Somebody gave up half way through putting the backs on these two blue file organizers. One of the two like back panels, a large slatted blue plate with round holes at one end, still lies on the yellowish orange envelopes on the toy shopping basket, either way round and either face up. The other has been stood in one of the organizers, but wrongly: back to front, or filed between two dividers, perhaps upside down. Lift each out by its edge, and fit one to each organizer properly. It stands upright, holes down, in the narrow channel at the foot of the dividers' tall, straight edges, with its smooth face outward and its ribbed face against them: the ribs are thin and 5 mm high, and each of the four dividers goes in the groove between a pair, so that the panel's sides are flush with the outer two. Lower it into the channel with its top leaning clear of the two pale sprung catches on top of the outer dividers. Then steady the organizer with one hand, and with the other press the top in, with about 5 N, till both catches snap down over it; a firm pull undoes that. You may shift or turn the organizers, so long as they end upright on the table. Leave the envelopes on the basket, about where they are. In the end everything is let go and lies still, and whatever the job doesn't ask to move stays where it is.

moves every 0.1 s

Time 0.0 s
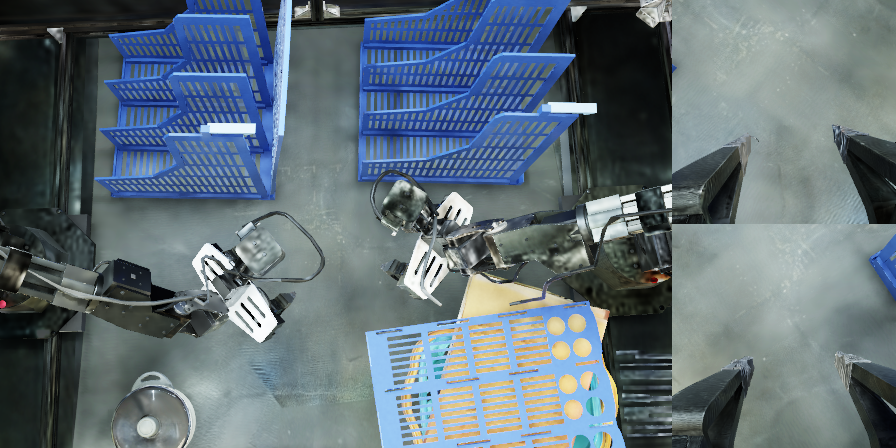C578 R520743289450585515552516584062 L476745279550581530565488425063

R500498500 L501495504502496499466
R500497500500500501500 L502490508505493498466
R500494500 L505481514508487496478
R500491500500500503500 L510473516510484493495
R500488500500500504500 L511469519512482492500
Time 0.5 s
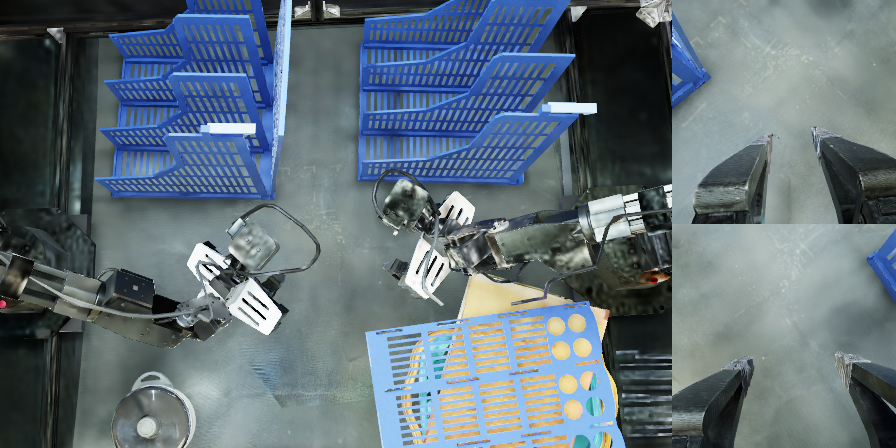C578 R520742290449585515552516584062 L476740285546576546576493436029

R500487500500500504500 L510469520513482492500
R499487499499500505500 L509468519513482491500
R500487499499500504500 L509469519513482491500
R499487500499500504500 L509469519513482490500
R499487500500500504500 L508469519513482490500
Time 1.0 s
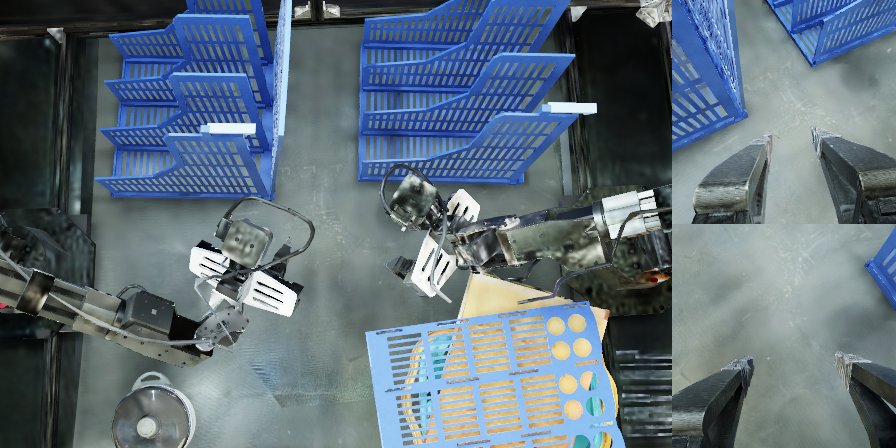C578 R520738289446583515552519583062 L478729294537559572591495458029

R500488501500499504500 L507469518513482490500
R500488501500499504500 L507469518513482491500
R500488501500500504500 L506469518513482490500
R499488500500500504500 L505470518512482490500
R499491500500500503500 L504478513508488493500
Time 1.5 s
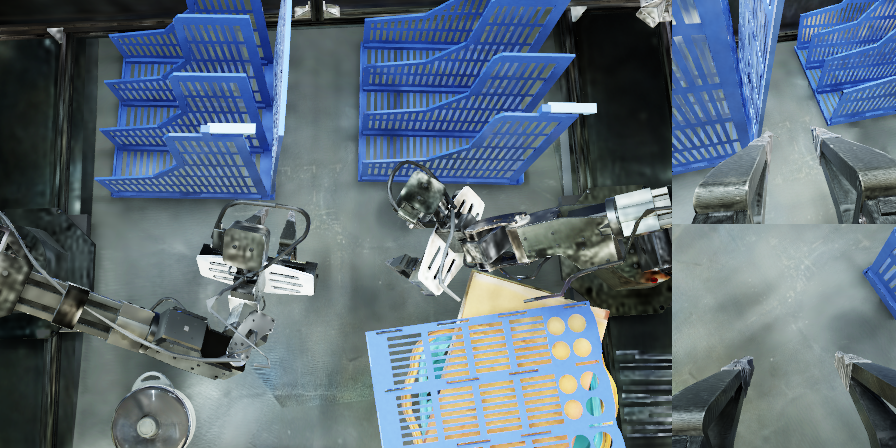C578 R521735290443581515551521583062 L479719300522541589598490480029

R499492501 L504479514507488493500
R500492501500500503500 L504479514508488493500
R500491501500500503500 L504479514508488493500
R500493501 L503484511505492494500
R499493500 L503486510504493495500
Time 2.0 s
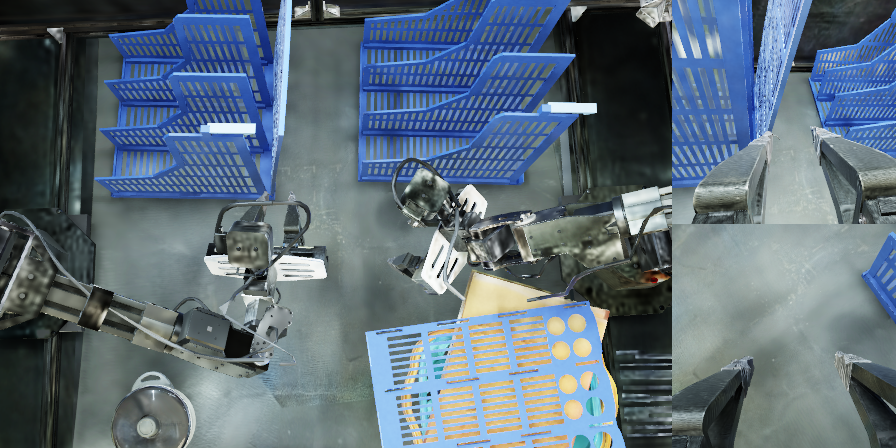C578 R521733290441580514551522583062 L479714304511530595599486493029

R499494500 L502486509504493495500
R499494500500500502500 L502485510505493494500
R499493500 L502486510505493494500
R499493500500499503500 L502486510504493495500
R499494500 L502486509504493495500
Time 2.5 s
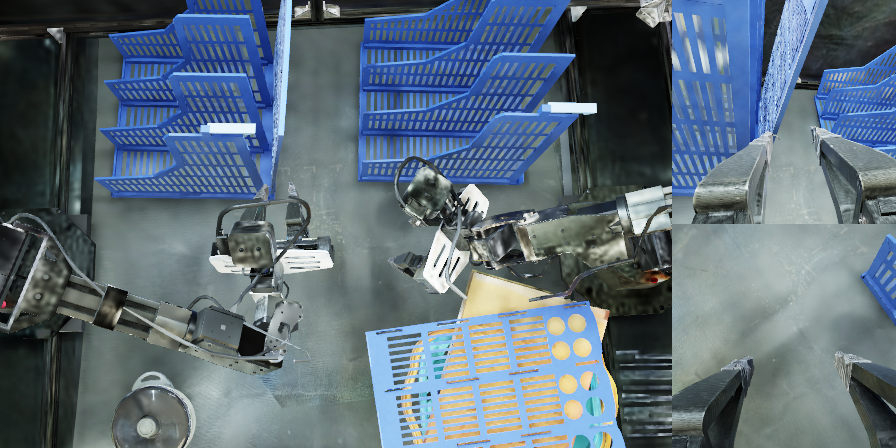C578 R521732290440579514551523583062 L480710306504524597598482500029

R499494500 L502489508503495496500
R499496500 L502491506502497497500
R499496500 L502492504500498497500
R498496500 L502493504500498497500
R498496501 L501493504500499497500
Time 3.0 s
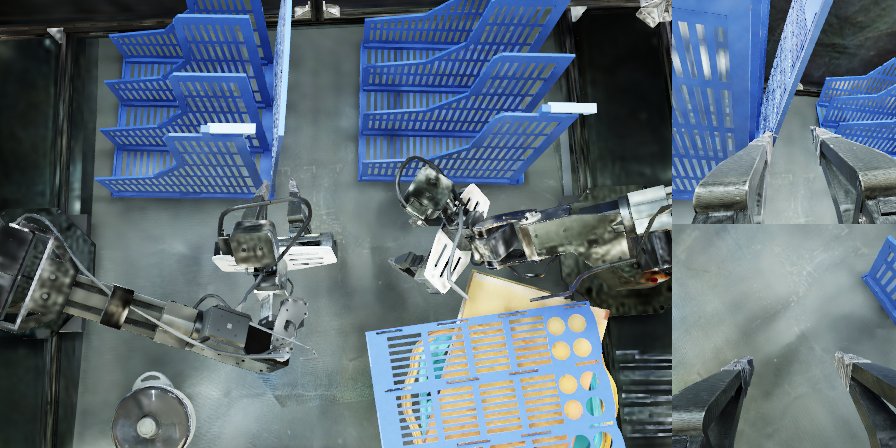C578 R521732290440579514550523583062 L480709307502522598598481502029

R499497500 L501494504500499497500
R499498500 L501494503
L501495502
R498498500 L500496501
R499499500 L500497500
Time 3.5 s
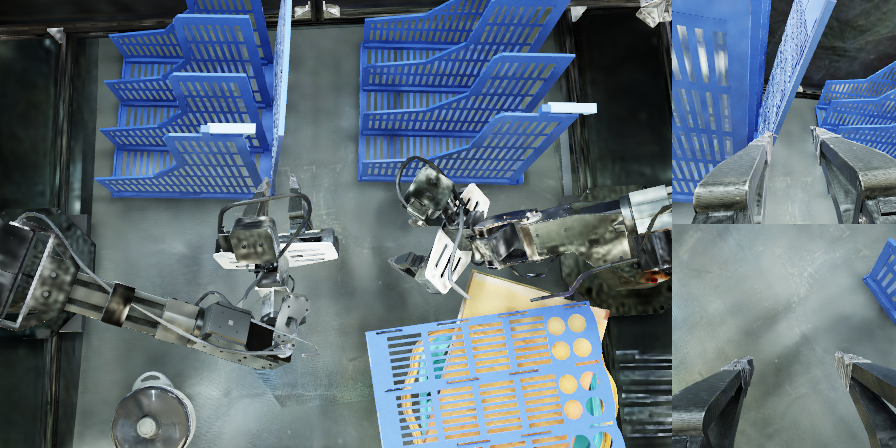C578 R521731289439578514550524584062 L480709308501522598598480503029

L500497500
L500497500
hold
hold
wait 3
L499503512500501507500
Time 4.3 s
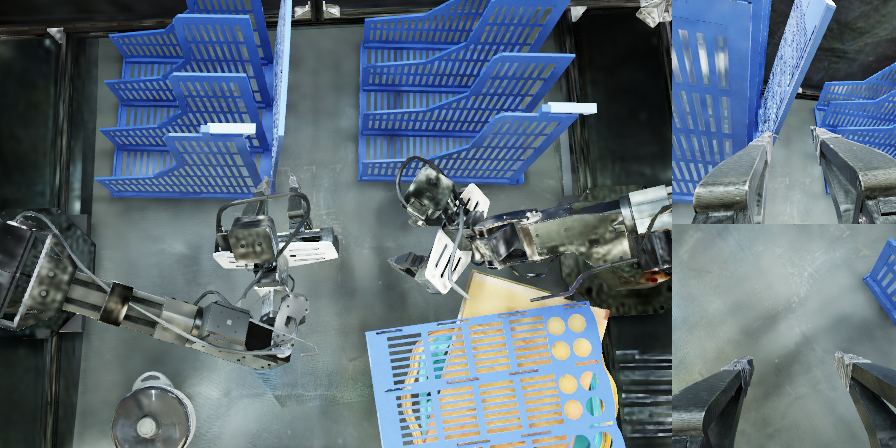C578 R521731289439578514550524584062 L480708308501522598598480503029

L499506523500503514500
L498509531501504520500
L498510532501504521500
L498510527501505521500
L498509523501505521500
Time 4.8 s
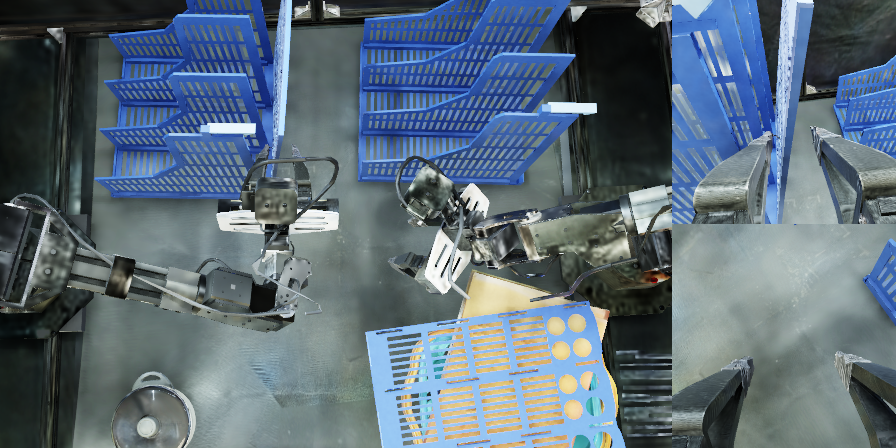C578 R521731289439578514550524584062 L480710320501522597600506498029

L498508518501503514500
L498508514500502508500
L498507510500501504493
L498506506500501503493
L498504503501501502474
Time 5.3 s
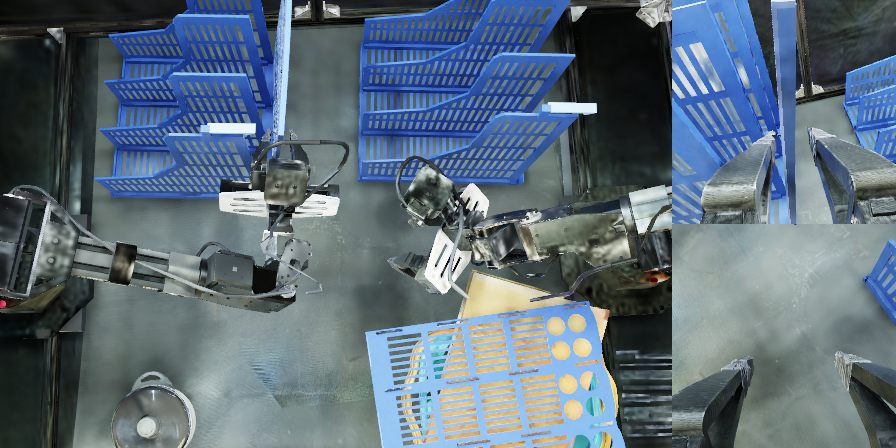C578 R521731289439578514550524584062 L480711325501523597599514496017

L498504501501501502477
L498504500500501502490
L499504500
L499504500
L499504500
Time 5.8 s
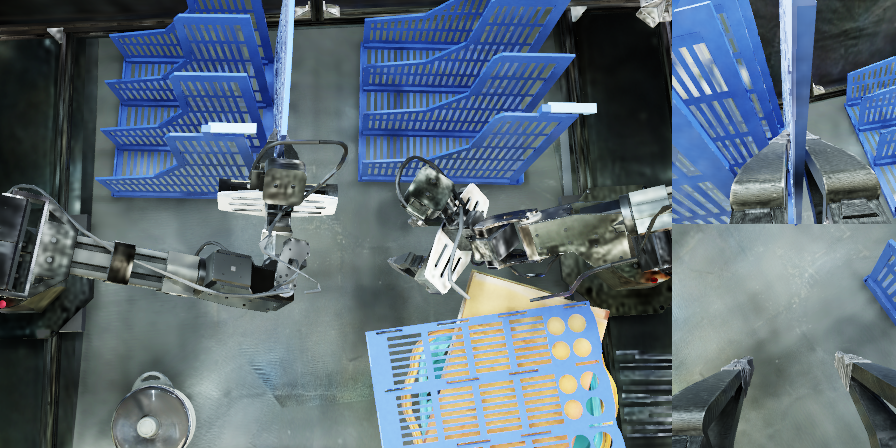C578 R521731289439578514550524584062 L479711325501522598599514496002

R499491500500499499474 L497503500500500500499
R498482500501497498474 L495503500500500498499
R497469501501495497485 L494501501
R497462501500494497500 L495499500500500498499
R498472501499497498500 L497499500
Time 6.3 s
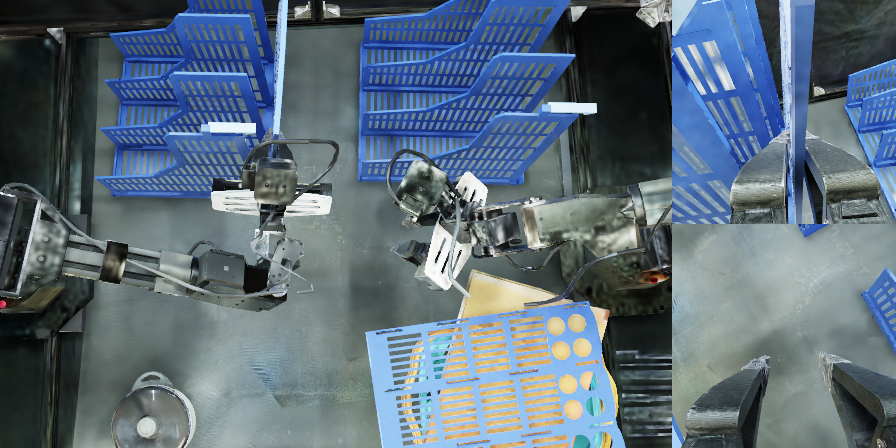C578 R520721290441580511544520588036 L478711325501522598599512496002

R499471502498496498500 L498494500
R498466502499493497500 L500489500
R499472502498495498500 L500489500
R499470502498495497500 L502482499
R498464502498492496500 L503476499
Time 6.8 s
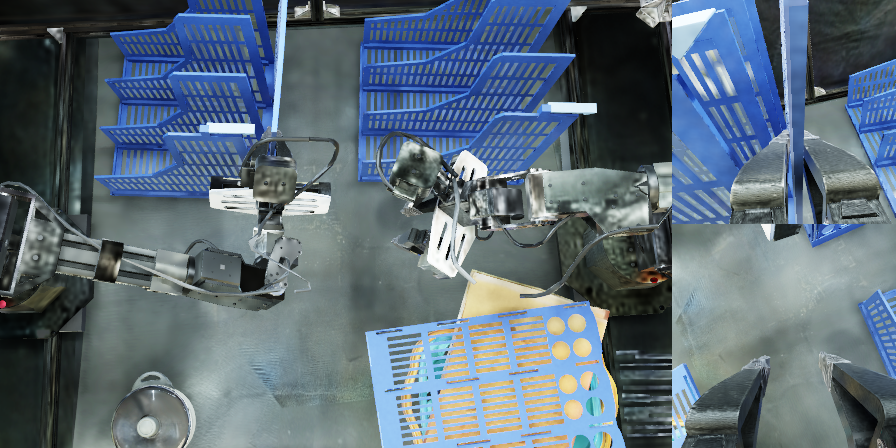C578 R519708291444583505535519592036 L478708325502523597599513495002

R497457505497490496500 L508466499
R498458506497490495500 L511459499
R498459506496490496500 L520466496499500498499
R499460505496489496500 L527474493499501497499
R499467504496491496500 L525485492499501498499
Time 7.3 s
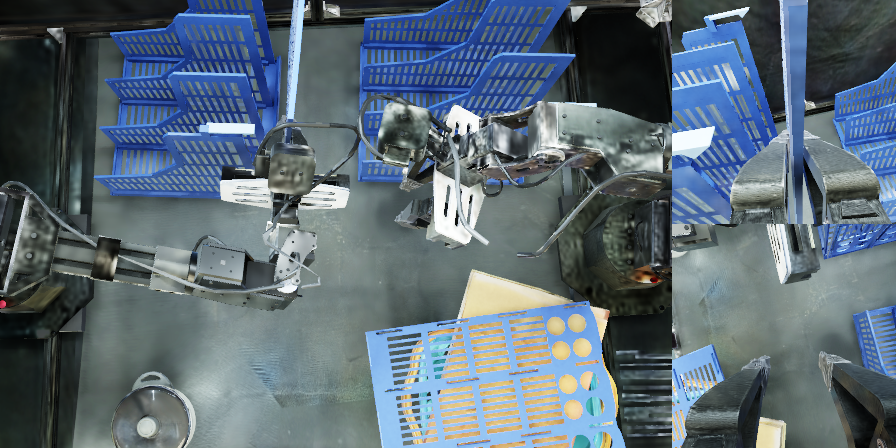C578 R518689294449586493521520596036 L485696324503524597599513494002

R499470504496492496500 L515487481496505500499
R498472503496491496500 L505484470493510500499
R499472504497491497500 L499480461491513500499
R499474504497492497500 L494476458490515498499
R499476503497492498500 L490480459490516499499
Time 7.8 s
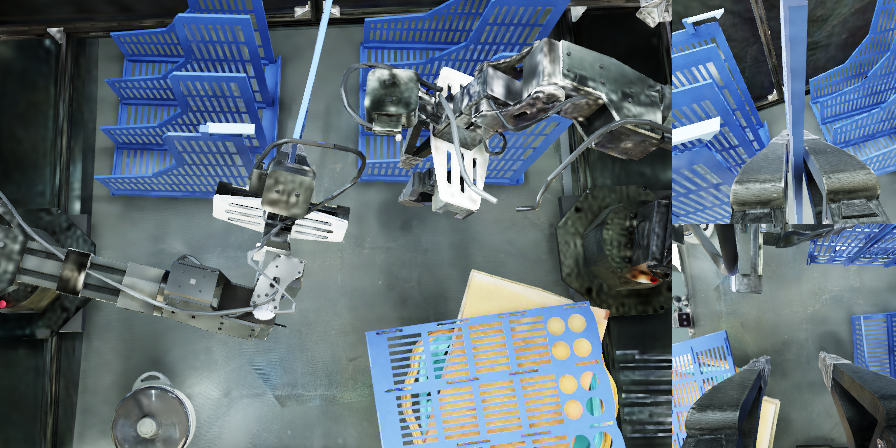C578 R517677297454588484510522597036 L486690312517534592597512477002

R500477503496492498500 L489482460490516499499
R500477504496491498500 L489484460490518499499
R500478504496491497500 L489485459489520499499
R499479504497491497500 L492488460490521497499
R499479504497491498500 L496491462490521496499
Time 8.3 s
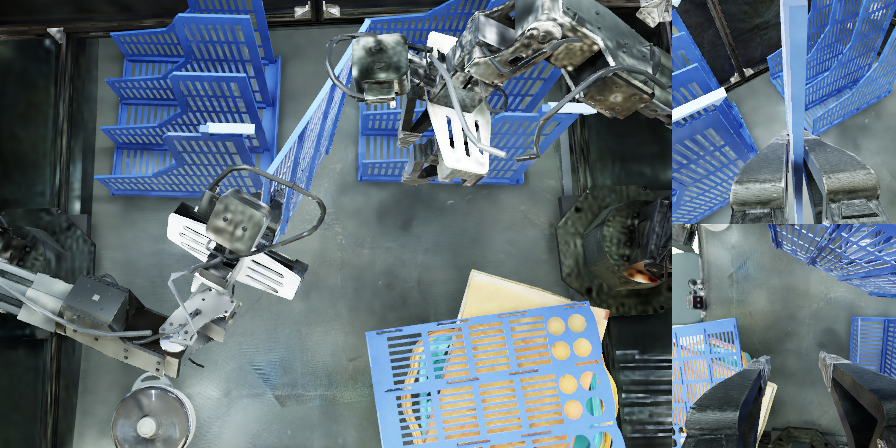C578 R517667300460588476499526597036 L482684296542547578587504450002

R500481504497491498500 L503497468492522496499
R500482504496491498500 L508500471492522495499
R500484503496492499500 L512504477494520494499
R500487502497493499500 L514506482495517495499
R500490501497494499500 L514506486496515495499
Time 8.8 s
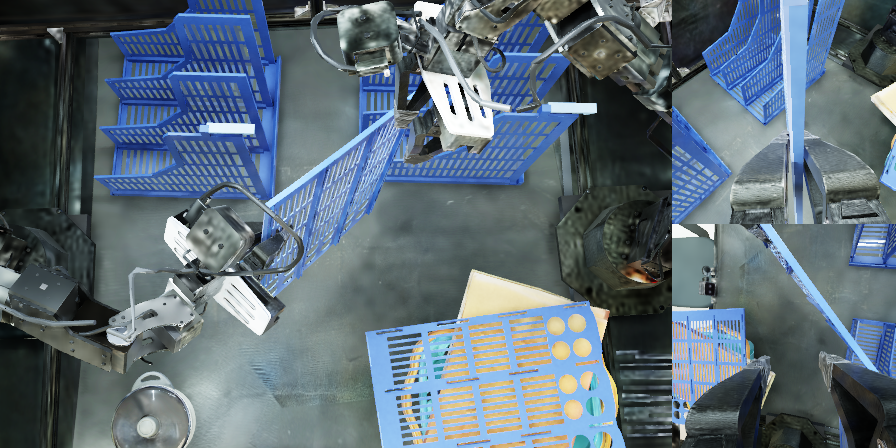C578 R516660302465588469489529595036 L485685286566549556568492427002

R501494500498495499500 L510504492498509497499
R500496500498496500500 L508502496499507497499
R501496499499496500500 L508502496499507498499
R501495500499496500500 L509502496498507497499
R500496500498496499500 L509503496498507497499
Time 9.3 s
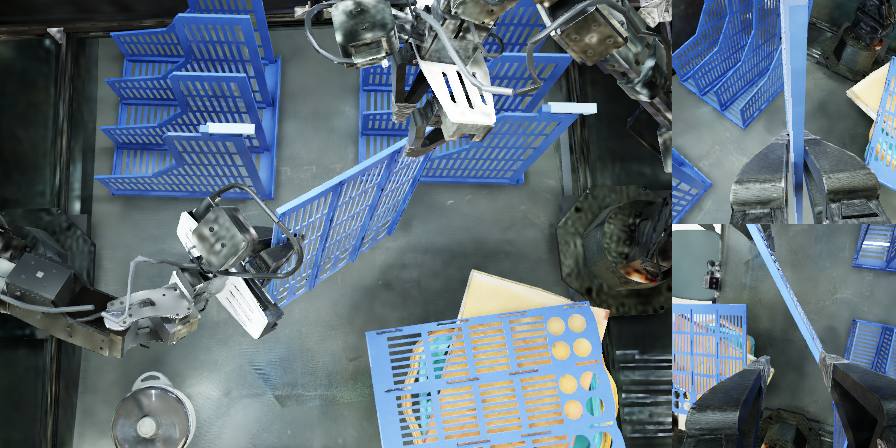C578 R516658303467588466485530594036 L489686284574548547559487420002

R500496499498496499500 L509504495498507497499
R501497499498497500500 L508502497499506497499
R501497498 L506501498499504498499
R502499498 L503500500
R501499498 L502499499
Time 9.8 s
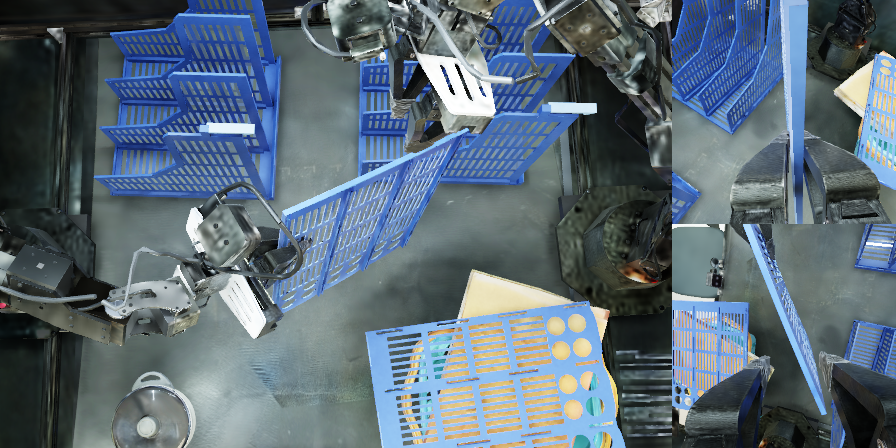C578 R516657304468588465483531593036 L490687283578547541553484417002

R501500498 L502499499
R501500498 L502499499
R502499498
hold
hold
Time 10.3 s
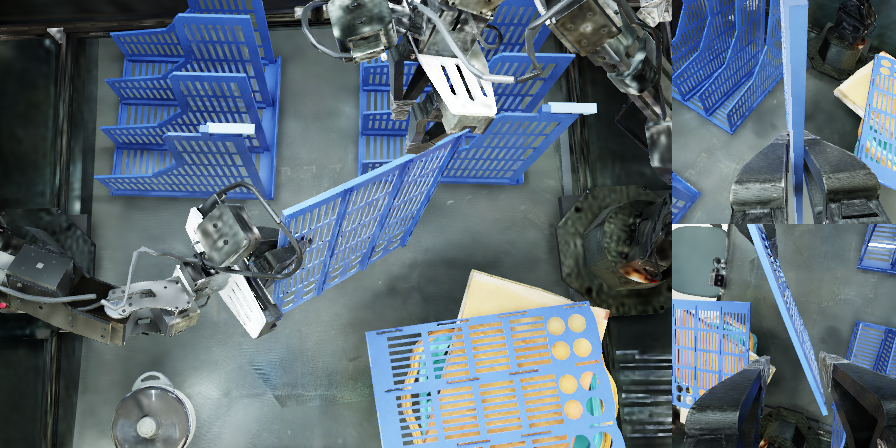C578 R516657303468587464482532593036 L491687283579547541553484416002

hold
hold
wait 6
R495513496503495502500
R490526491505489504500
R489524491505491504500
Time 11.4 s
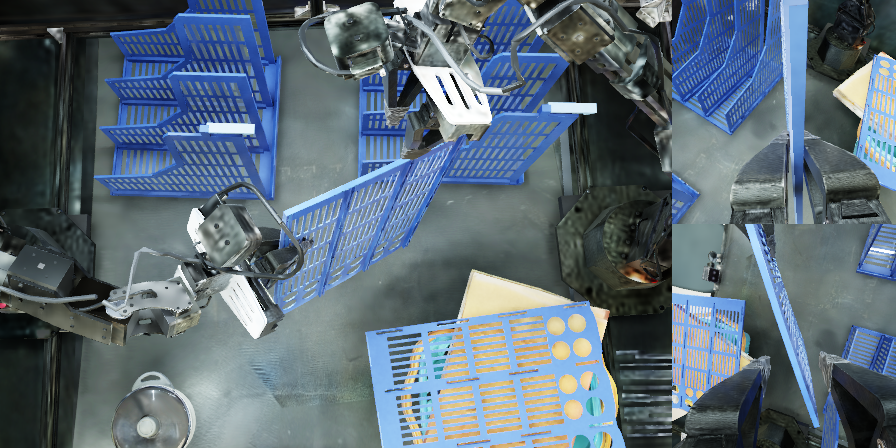C578 R515662303468588464475529592036 L491687283579547541553484417002

R488525487505489505500
R487529486506487506500
R486530486507484507500
R487528486507483507500
R490521489505489504500
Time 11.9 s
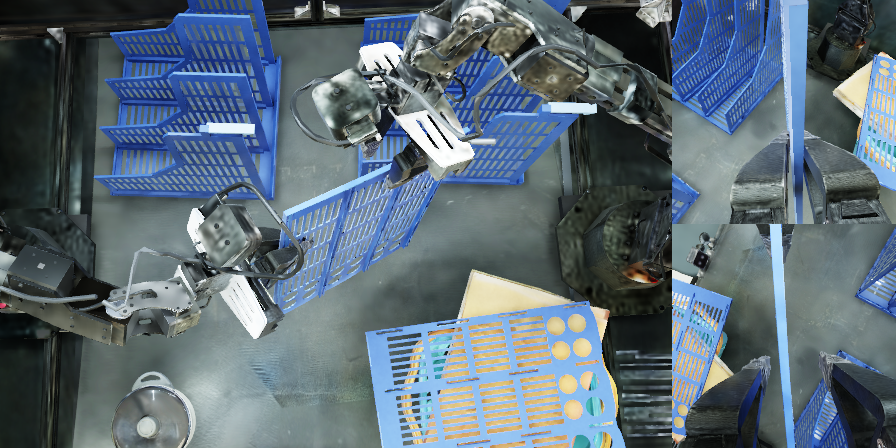C578 R510674299467588465453517587036 L491687283579547541553484417002

R492516490502495502500
R494510492501498501485
R496506493500499501485
R498502495500499500470
R498501495500499500477
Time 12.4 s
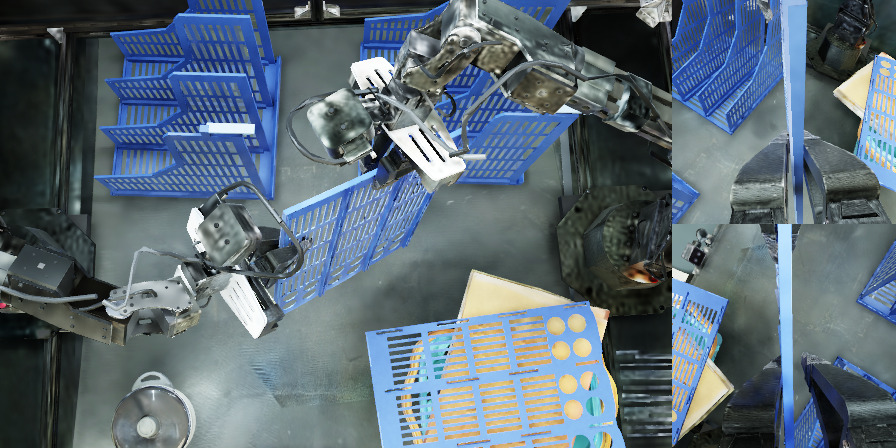C578 R509678297467588465451516586006 L491687283578547541553484417002

R498500496500499500491
R497501497 L501500498
R498500497 L500500498
R498500497 L500500498
R498500497 L501500498501501500523
R498500497 L501500499501500500523
R498500498 L500501500501500500516
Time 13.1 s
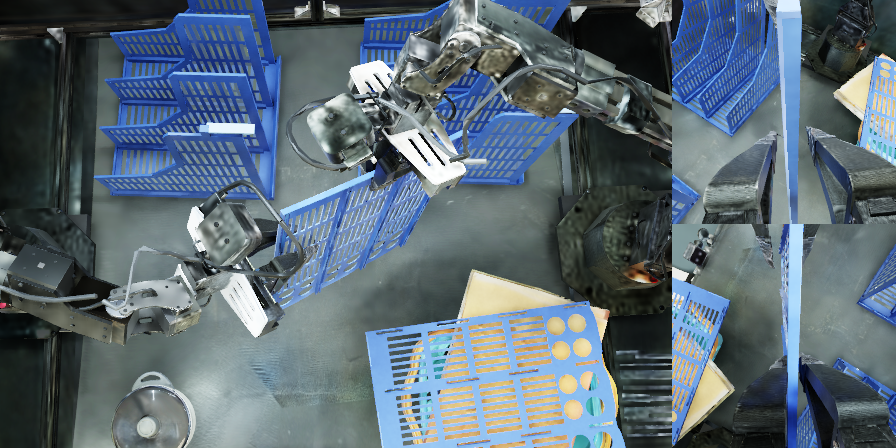C578 R508678296467588465450516585002 L491686283579546541553484417022

L499502499
L499502499
L499502500
L500502501
L495500499
L490497497
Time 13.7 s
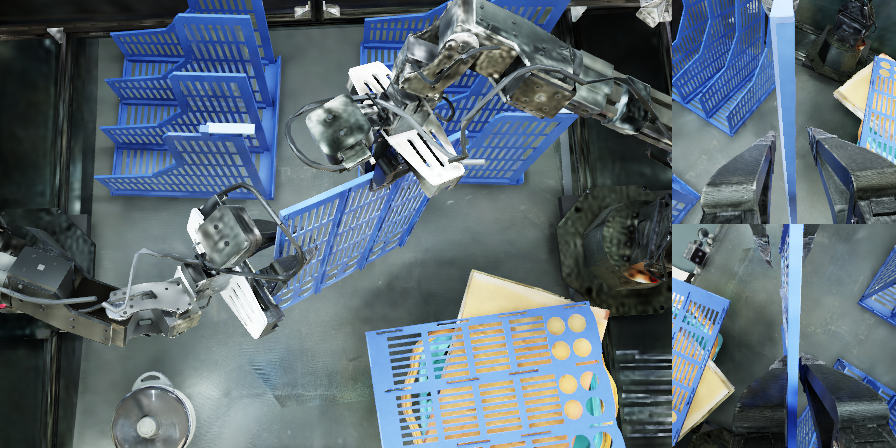C578 R508678296468588465450516585002 L491686283579546541553485416023

L480490490
L471484486
R508483502503504503499 L458475482494497500500
R515467504505508506499 L448469480488494499500
R520456504507509508499 L464475488485492498500
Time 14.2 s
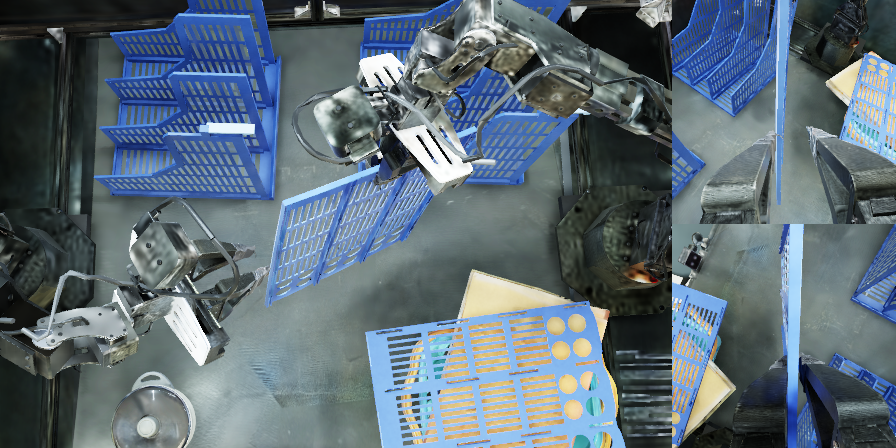C578 R510673297463588470455512589002 L476678275577548541556478420023

R522453504508508509499 L485483497485492497500
R522456504508508509499 L499491505486492498500
R515471503505505506499 L501494506491494499500
R515473503505506506499 L505497507491494499500
R517470505506508506499 L508498508489493498500
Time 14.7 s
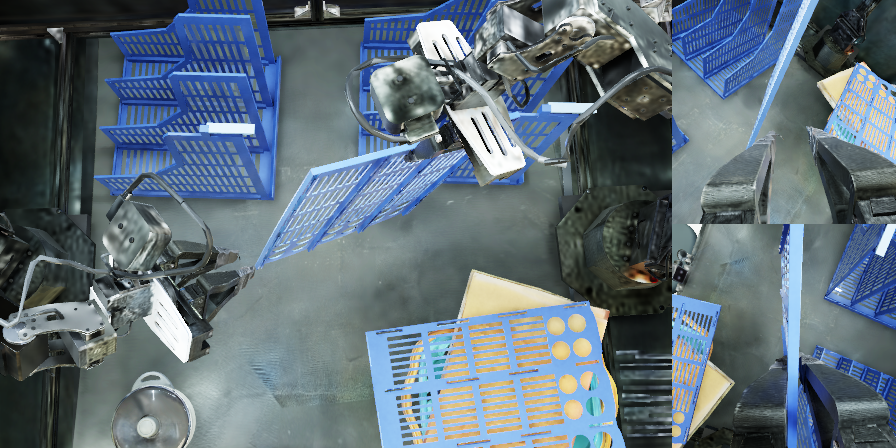C578 R517658300452586482465500594002 L474674275575553539562463431023

R521463505507509508499 L511499509488492498500
R523461506508509508499 L513499510487491498505
R523461508508510508499 L515500509486492498505
R522464508508510508499 L515500510487492498500
R522465510508510508499 L516501511486491497500
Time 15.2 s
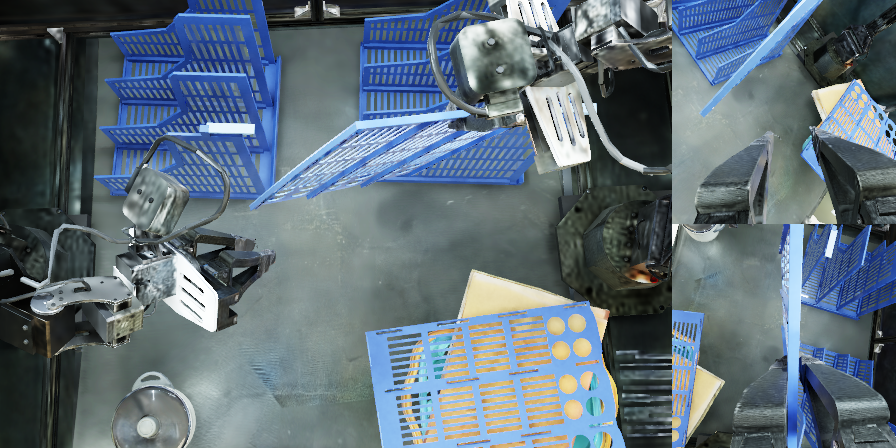C578 R526642302441581498479487597002 L480675279572558538568448448028

R523465511508511508499 L516501510486491497500
R521469512508511506499 L516501510487492497500
R523470513508512506499 L517501511487492498500
R524471516509513506499 L518501512486492497500
R522474515508512506499 L516501511487492497500
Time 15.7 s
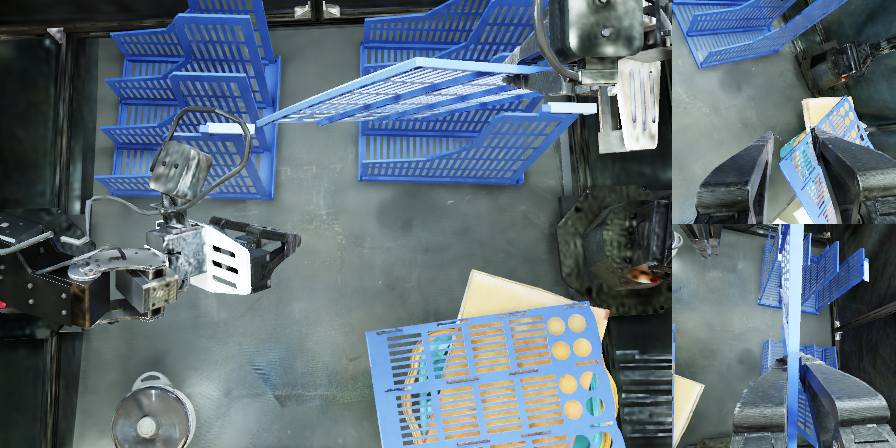C578 R535629308434573518497474597002 L486676283570562534571437469028

R523475517508513505499 L517501512486492497500
R524475520508515505499 L519502511485491497500
R521479519507514504499 L517501512487492497500
R522481520507514504499 L517500512487492497500
R525481522508516503499 L519501512485491497500
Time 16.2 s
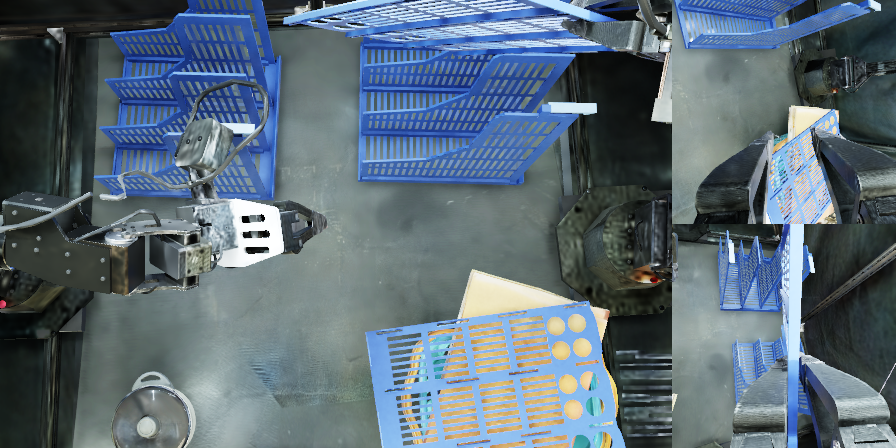C578 R545618315434565538517464592002 L493678286569566530571430491028

R522484520506514502499 L516500511487492497500
R524485520506515502499 L517500513487492496500
R525489523506518501499 L519500513485491496500
R529490525505520500499 L522501515483490496500
R532492525505521499499 L523501516483490496500
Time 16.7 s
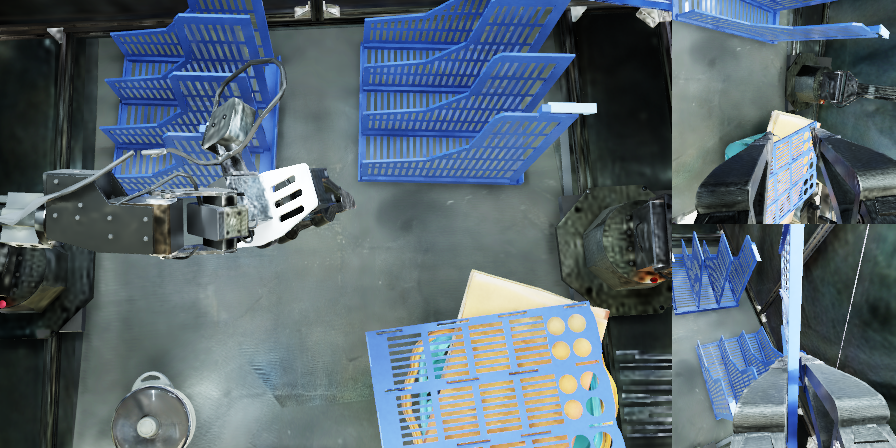C578 R558611323443558558540458582002 L501680291568569525567428516028

R534496525503523499499 L523501516482489495500
R533500523502524498499 L523500516481489495500
R534505521499525497499 L524500517481489495500
R534509518497525497499 L523500517481489495500
R531515516495524497499 L522500517482489495500
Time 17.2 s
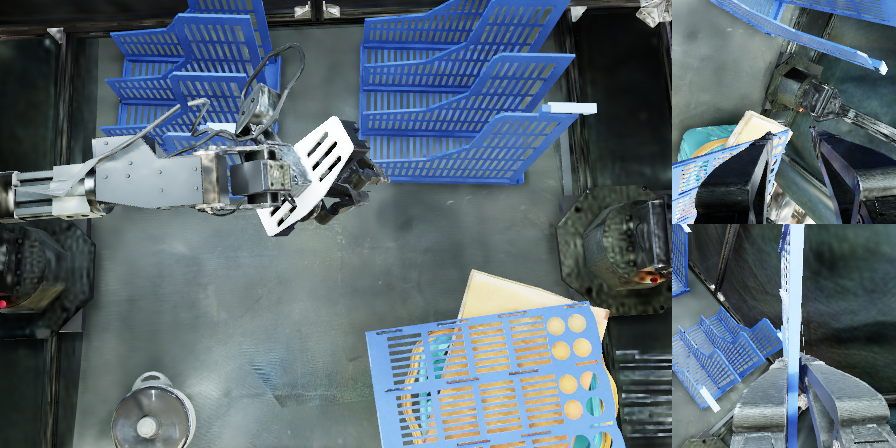C578 R573611331465559572563459565002 L511682297569571517558433546028

R530520515493524497499 L522499515483490495500
R526526513492524496499 L521498515483490494500
R524530511490524496499 L521498515483490494500
R520534509489522497499 L520497516483490494500
R519537509488522497499 L520497516484490495500
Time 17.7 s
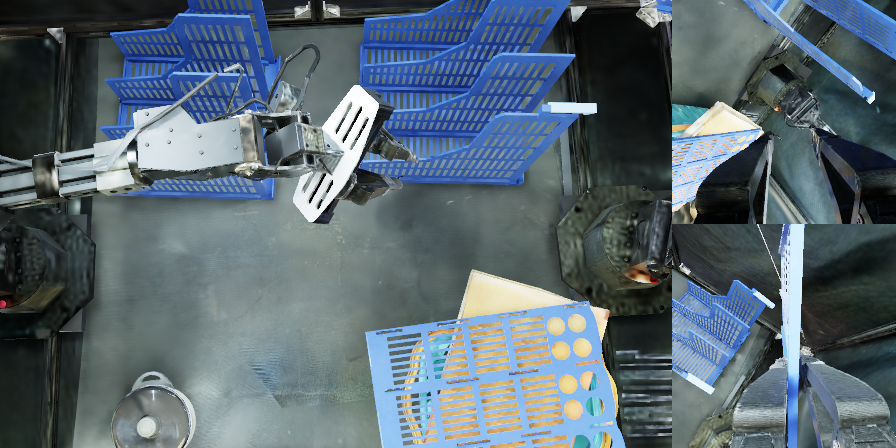C578 R585622335489570571582467546002 L520685303571570510546444569028

R517541509488521498499 L520496516484491495500
R514543510487520499499 L519496515484491495500
R511544510487518501499 L518496516484491494500
R509545511487517502499 L518494515484491494500
R506546512488516503499 L517494515485491494500
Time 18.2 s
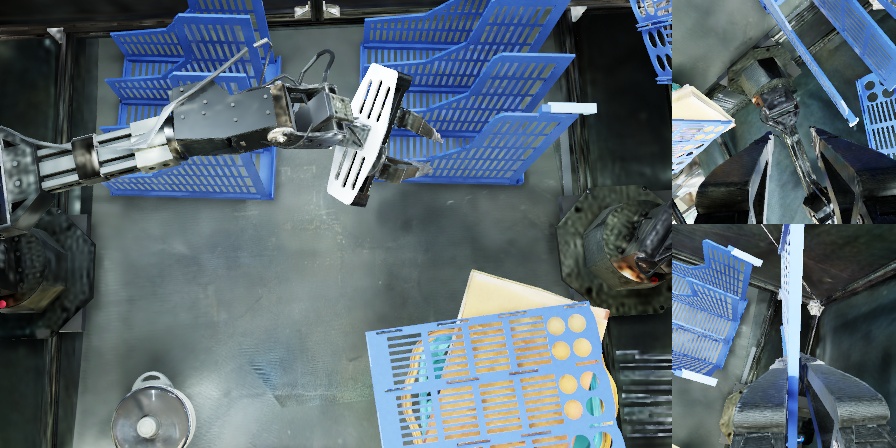C578 R591639338503582557593477528002 L529687308573568504533459585028

R504546512488515503499 L516493514486491494500
R502546513489514504499 L515493514487492495500
R501546514488513504499 L514493514487492495500
R500546515489512505499 L514492513487493495500
R500546515489512506499 L513492514487493494500
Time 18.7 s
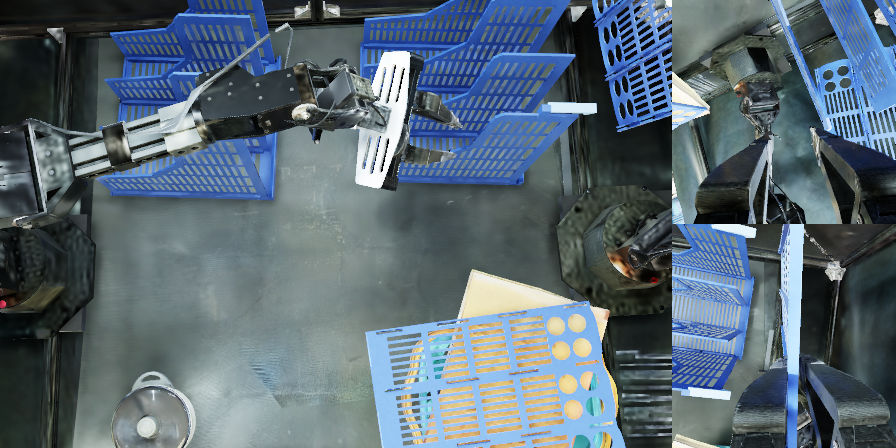C578 R591656342505591541599489513002 L536689312576565500522474594028

R498546515490511506499 L513492513487493494500
R497546515490510506499 L513491514487492494500
R495542514491509506499 L511490512488493495500
R495537513492508505499 L509490511490494495500
R496532511493506504499 L507489510492495495500
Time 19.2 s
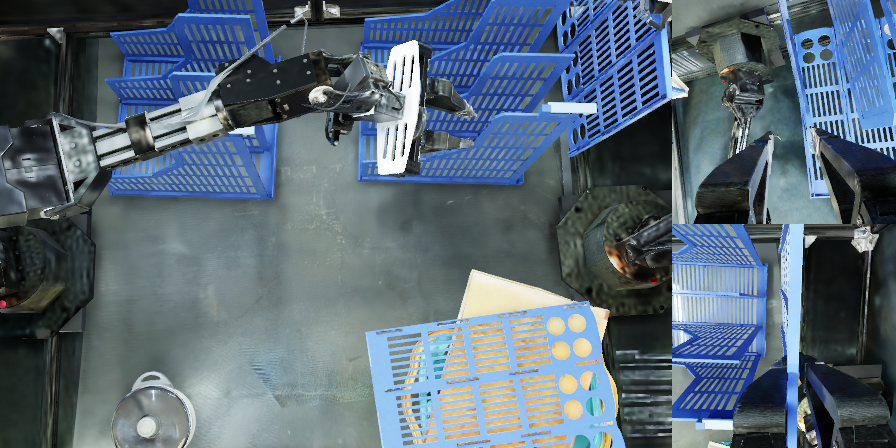C578 R588671346499595530600501501002 L541691316578562497512489599028

R498522508495504502499 L504488508494496496500
R499520507495504501499 L503488506495497496500
R499519507496504501499 L503487506495497496500
R500519507496503501499 L502488507495497496500
R501517507496503500499 L502487507496497497500
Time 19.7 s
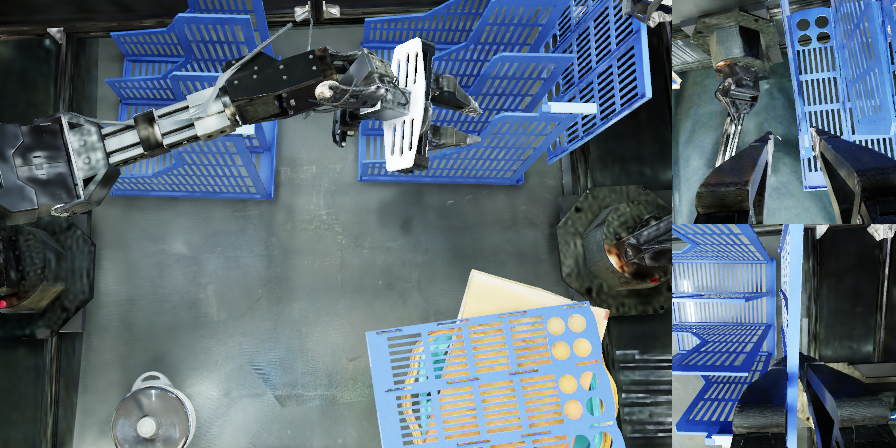C578 R585677348495596526600506497002 L543691317579561496509494599028

R501516506496503500499 L501487506496497497500
R501515505497503500499 L501488506497498497500
R501515505497503500499 L501488506497498497500
R501515505497503500499 L501487506496498496500
R502513504497502499499 L500487505497498497500
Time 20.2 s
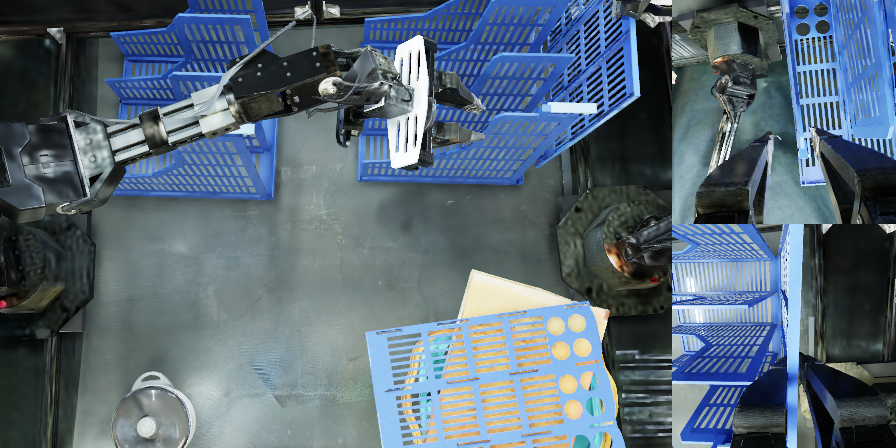C578 R584680349493597524600508495002 L544691318580560496508497600028

R503510504497502499499 L499487505498498497500
R504508503498502499499 L499486504498498497500
R504508503498502498499 L498487503498499497500
R504507503 L499487504499499497500
R504507502 L498488503499499497500
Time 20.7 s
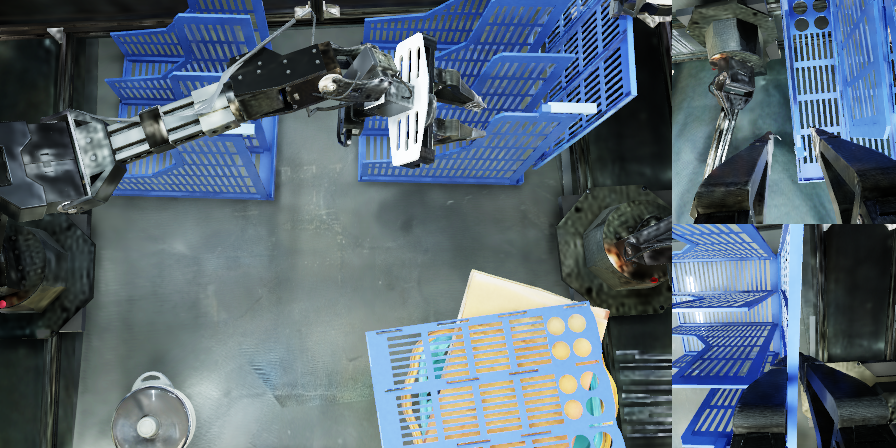C578 R584681350494597522600508494002 L544691319580559496506498600028

R504506501 L498490503
R503504501 L498491501
R502502501 L498493499
L498495499
L499498499
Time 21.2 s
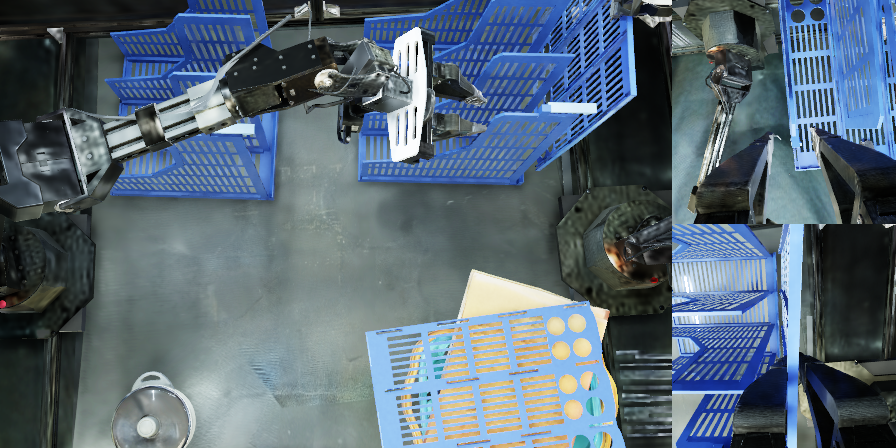C578 R585683350495597522600507493002 L544688320582558496506499600028

hold
hold
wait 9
R495506499500499502499 L509507499
R490511498500498505499 L518512500
R491512498500498504499 L524518500
